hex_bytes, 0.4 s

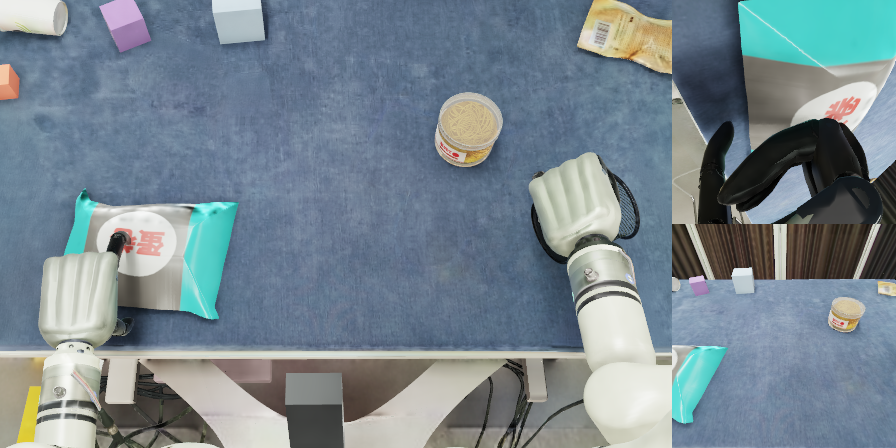R 282 745 329, 19 98 8, -39 0 92, 80, tips -33 82 128, -46 150 136, -44 80 83, -55 83 62, -71 78 51. L -259 809 273, 44 82 37, -2 -41 91, 89, tips 32 76 131, 48 151 138, 49 78 90, 57 81 65, 73 78 54. Camera 850, 0 92 40, 100 0 0

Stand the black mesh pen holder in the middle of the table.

8057FB80280680B7FEA468008008008008008008008008008008008008008008007397B3650800800800001800800800800800800800800800800800800800800800
